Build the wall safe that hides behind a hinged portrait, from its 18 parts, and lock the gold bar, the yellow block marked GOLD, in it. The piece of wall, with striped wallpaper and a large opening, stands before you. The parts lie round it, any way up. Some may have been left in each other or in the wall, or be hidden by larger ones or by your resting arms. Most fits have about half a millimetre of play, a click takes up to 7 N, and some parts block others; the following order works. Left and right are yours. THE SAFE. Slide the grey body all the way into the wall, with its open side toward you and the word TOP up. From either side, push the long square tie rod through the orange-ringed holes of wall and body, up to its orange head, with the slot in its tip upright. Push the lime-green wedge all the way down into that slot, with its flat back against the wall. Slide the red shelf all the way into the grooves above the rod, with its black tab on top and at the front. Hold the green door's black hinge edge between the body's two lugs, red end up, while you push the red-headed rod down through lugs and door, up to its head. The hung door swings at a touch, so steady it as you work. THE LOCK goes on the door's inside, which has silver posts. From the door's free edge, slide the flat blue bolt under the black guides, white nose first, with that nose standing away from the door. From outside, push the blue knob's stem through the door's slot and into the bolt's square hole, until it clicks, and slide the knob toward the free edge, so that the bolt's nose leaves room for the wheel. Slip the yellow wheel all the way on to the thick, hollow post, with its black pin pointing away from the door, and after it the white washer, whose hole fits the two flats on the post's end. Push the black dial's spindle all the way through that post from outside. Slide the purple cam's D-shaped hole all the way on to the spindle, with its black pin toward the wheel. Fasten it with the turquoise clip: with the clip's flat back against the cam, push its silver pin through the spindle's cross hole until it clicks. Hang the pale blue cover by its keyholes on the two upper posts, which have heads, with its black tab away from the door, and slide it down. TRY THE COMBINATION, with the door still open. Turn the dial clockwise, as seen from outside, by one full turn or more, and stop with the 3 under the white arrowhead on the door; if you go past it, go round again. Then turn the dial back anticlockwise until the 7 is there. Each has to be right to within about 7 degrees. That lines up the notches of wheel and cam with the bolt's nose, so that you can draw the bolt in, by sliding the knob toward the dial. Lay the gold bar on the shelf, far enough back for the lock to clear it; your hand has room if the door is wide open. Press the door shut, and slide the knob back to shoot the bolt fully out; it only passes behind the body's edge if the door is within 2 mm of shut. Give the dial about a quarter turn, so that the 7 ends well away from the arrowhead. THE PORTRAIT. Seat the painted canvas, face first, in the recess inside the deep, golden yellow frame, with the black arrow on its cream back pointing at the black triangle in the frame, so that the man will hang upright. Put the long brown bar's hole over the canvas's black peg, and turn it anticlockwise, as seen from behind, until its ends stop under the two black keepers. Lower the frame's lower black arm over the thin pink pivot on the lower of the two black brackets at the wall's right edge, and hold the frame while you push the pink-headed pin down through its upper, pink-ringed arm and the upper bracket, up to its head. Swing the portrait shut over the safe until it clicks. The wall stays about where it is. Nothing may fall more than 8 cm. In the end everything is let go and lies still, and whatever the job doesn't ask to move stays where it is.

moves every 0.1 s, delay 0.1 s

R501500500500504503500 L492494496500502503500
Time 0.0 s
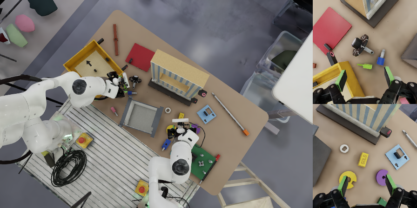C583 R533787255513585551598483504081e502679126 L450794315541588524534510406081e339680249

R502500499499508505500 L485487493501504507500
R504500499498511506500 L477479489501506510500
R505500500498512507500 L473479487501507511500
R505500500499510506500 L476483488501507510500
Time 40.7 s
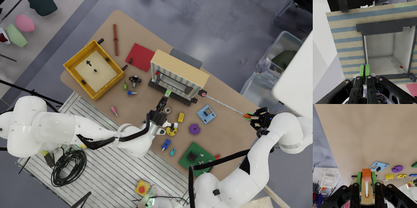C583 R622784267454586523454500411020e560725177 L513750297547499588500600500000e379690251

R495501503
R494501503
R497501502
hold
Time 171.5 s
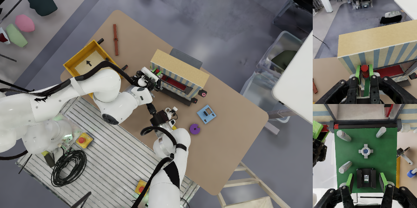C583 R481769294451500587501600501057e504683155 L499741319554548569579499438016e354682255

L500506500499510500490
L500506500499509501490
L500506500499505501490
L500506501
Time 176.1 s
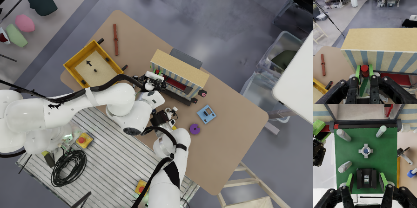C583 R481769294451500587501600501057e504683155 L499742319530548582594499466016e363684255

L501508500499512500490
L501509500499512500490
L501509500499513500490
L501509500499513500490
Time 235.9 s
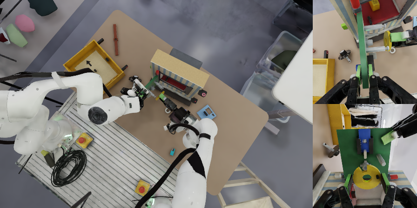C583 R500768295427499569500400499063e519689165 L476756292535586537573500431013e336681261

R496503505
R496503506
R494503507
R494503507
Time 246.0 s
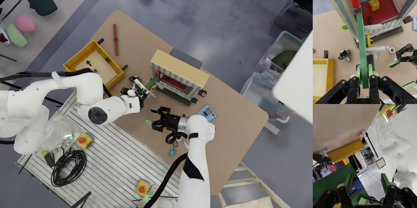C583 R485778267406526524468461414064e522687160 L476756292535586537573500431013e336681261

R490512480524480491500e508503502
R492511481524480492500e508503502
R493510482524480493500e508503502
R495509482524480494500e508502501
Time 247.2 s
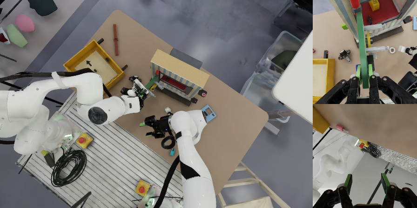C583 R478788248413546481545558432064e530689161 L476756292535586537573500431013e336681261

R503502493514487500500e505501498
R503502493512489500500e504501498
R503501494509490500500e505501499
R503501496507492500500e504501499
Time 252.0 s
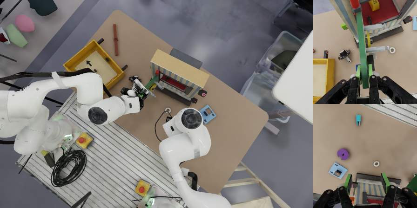C583 R525759255498600499403499525064e547691138 L476756292535586537573500431013e336681261

R503495500501496499500e500500497
Re500500499
hold
hold
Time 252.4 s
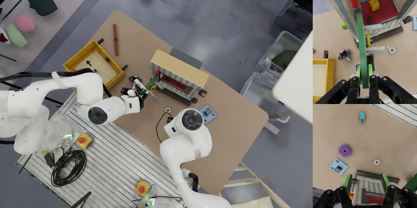C583 R527758256500600501402499521064e547691137 L476756292535586537573500431013e336681261

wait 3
R497511505
R494522510
R493531516
R493532517e506507519
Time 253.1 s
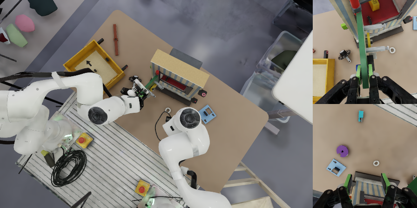C583 R525763258499600500402499520064e547691140 L476756292535586537573500431013e336681261

R494527515e510510518
R493528514
R495529515
R494528515
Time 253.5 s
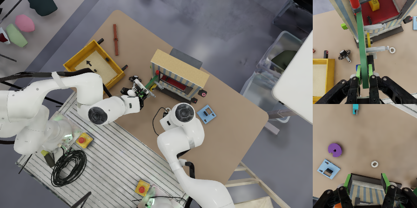C583 R522776263499600500402499520064e549694147 L476756292535586537573500431013e336681261

R493528515
R495529516e506512520
R495527515e507513520
R494528516
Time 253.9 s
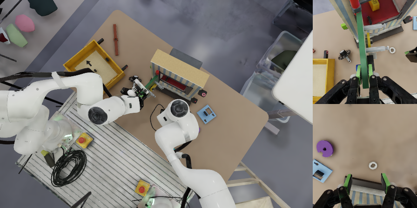C583 R519788269500600500402500520064e549697155 L476756292535586537573500431013e336681261

R496526515
R495525514
R496515510
R499511509
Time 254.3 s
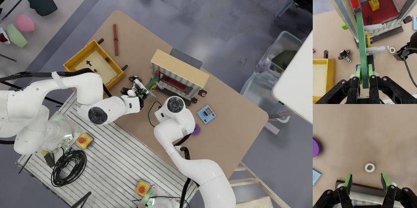C583 R516799274500600500402500520064e551702163 L476756292535586537573500431013e336681261

R499511508
R497514508
R498511507
R500506506
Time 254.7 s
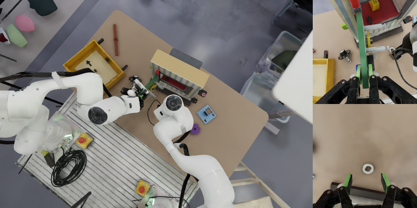C583 R515804276500600500402500520064e551704166 L476756292535586537573500431013e336681261

R500506505
R499506505
R499507505
R499506506
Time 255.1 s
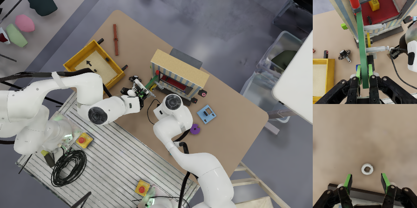C583 R515806277500600500402500520064e551706168 L476756292535586537573500431013e336681261

R500504505
R500501503
R501500502
hold
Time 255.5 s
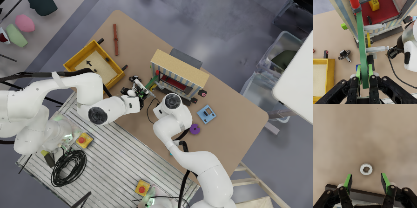C583 R515808278500600500402500520064e551707170 L476756292535586537573500431013e336681261

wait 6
R500509500
R500519500500501500500
R499521500
R500516500
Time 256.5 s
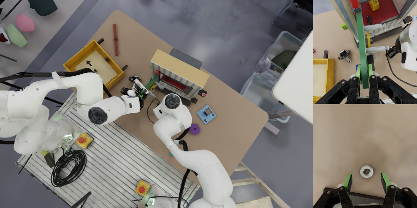C583 R515813279500600500402500521064e551708171 L476756292535586537573500431013e336681261

R501505500501500499460
R500501500501500500460
R499500499500500500460
R500500499500500500460
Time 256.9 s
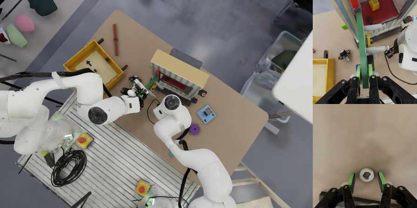C583 R515815279500600501402500521047e552709172 L476756292535586537573500431013e336681261

R500500499500500500460
R500500499500500500466
R500500499500500500467
R500500499500500500467
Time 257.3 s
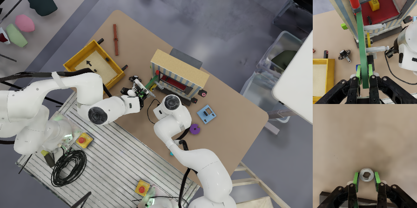C583 R515815279500600501402500521033e552709172 L476756292535586537573500431013e336681261

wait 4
R500495499
R500490500
R500476500
R500466500
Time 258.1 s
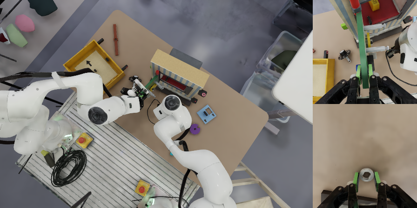C583 R515813279500600502402500521033e552708171 L476756292535586537573500431013e336681261

R501476500
R501493499
R499504500
R500501502
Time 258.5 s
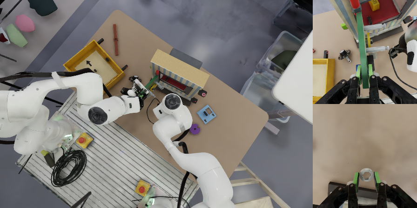C583 R515805278500600501402500521033e550705168 L476756292535586537573500431013e336681261

R500499502
R500499502
hold
hold
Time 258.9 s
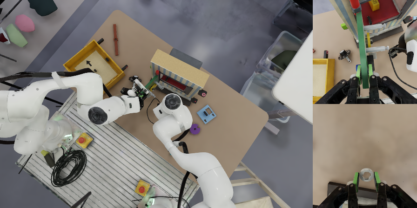C583 R515805279500600501402500521033e550705168 L476756292535586537573500431013e336681261

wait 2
R501494499497498498490
R501487498495496496490
R499484497497506498490
R498487495500516502490
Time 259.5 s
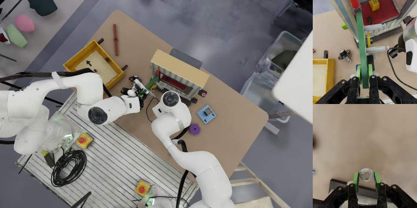C583 R515802278503600498402504520033e549705169 L476756292535586537573500431013e336681261

R501491492501518503490
R501491492501518503490
R498491492500518503490
R498491491500518503490
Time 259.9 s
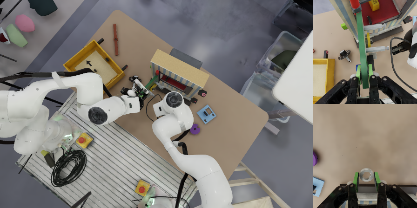C583 R515798276499600498411500546033e548701166 L476756292535586537573500431013e336681261

R499492491500519503490
R500492490501519503490
R499492489500518503490
R499493488499518503490
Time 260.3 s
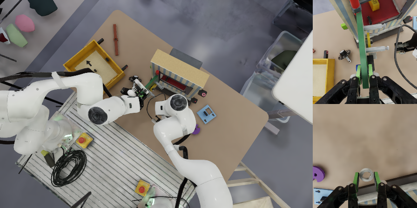C583 R515794273494600499428497569033e546697161 L476756292535586537573500431013e336681261

R499493489499518504490
R499493489499518504490
R500493488499518504490
R499494488498518503490
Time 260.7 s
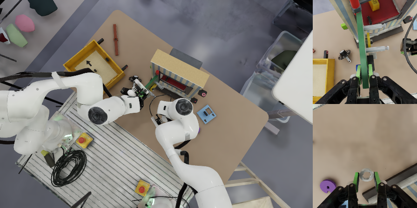C583 R515791269488599499450495586033e544694155 L476756292535586537573500431013e336681261

R499494488498518504490
R499494489498518504490
R500494489498518504490
R499495489497518504490
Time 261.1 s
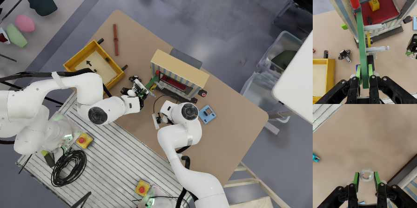C583 R515788264482598500475496597033e543691150 L476756292535586537573500431013e336681261

R499496489497518504490
R500496489497518504490
R500496489497518504490
R499496490497518505490
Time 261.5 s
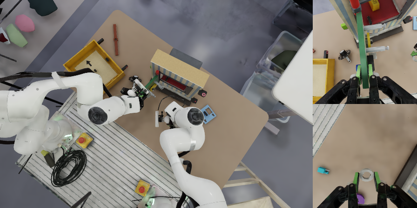C583 R515786260476597500503500600033e541689145 L476756292535586537573500431013e336681261

R500496491496517505490
R500496491496517505490
R500496492495517505490
R500497492495518505490
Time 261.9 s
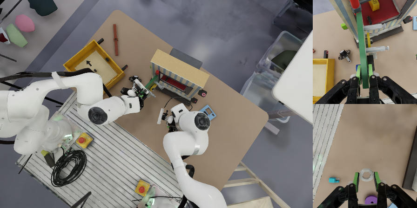C583 R515784257469595502528507596033e541688140 L476756292535586537573500431013e336681261

R500497492495518505490
R500496492495517505490
R500497494495517506490
R500497495495517506490
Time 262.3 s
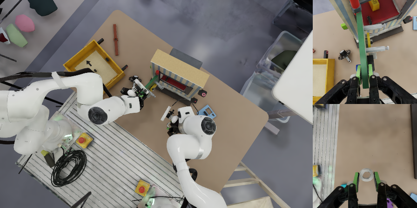C583 R516782254463593503551518584033e540687136 L476756292535586537573500431013e336681261

R500497495495517506490
R500497495495517506490
R500498496494516507490
R500498497494516507490
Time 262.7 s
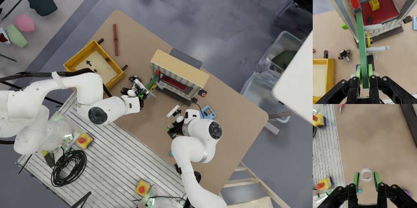C583 R517780253455589506569530567033e541687133 L476756292535586537573500431013e336681261

R500497498494516507490
R501497498493517507490
R500499498496510504490
hold
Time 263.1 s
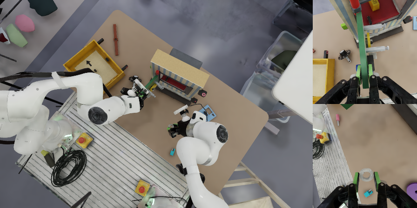C583 R517779252449585509578542547033e541687131 L476756292535586537573500431013e336681261

R498502499
hold
hold
hold
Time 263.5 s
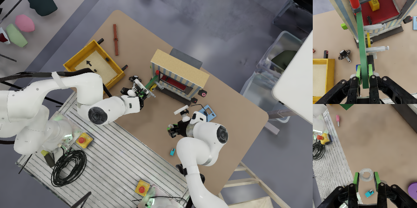C583 R517779252448585509578542546033e541687131 L476756292535586537573500431013e336681261

hold
R501499500497507503490
R501497500494513507490
R502496501494515508490
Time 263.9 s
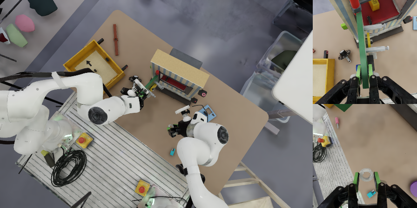C583 R517778252447584511580546538033e541687130 L476756292535586537573500431013e336681261

R501497501493515508490
R500497502493515508490
R501497503493515509490
R501497503492515509490
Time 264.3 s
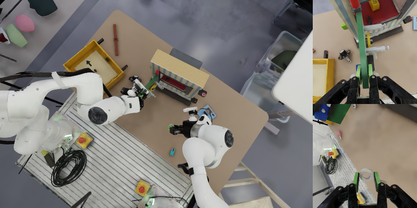C583 R518777252440578515580559514033e541687129 L476756292535586537573500431013e336681261

R501497504492514509490
R500497504492513509490
R501497505492513510490
R501496506492513510490
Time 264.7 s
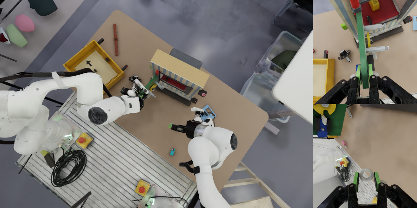C583 R518776254433572520571569489033e541687130 L476756292535586537573500431013e336681261

R500496507492513510490
R500496507492513510490
R500497507492513511490
R500497508492512511490
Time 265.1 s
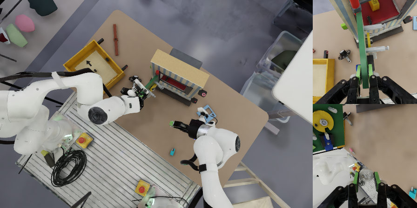C583 R519774256428564526556576467033e541687131 L476756292535586537573500431013e336681261

R499498508491512511490
R500497509491512512490
R501497510492512512490
R500497510492511512490
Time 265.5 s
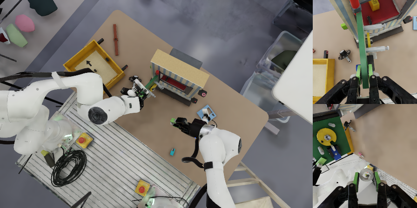C583 R519773259423555532534578448033e543688132 L476756292535586537573500431013e336681261

R498497510492510513490
R498496511492510513490
R499497511492510513490e506504506
R499497511491510513490
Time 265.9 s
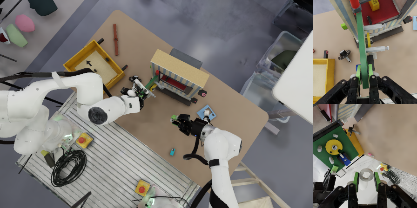C583 R519772263419545538510575434033e545689134 L476756292535586537573500431013e336681261

R498497512491509514490
R498497512492508514490
R498497512492508515490
R498498512491508515490
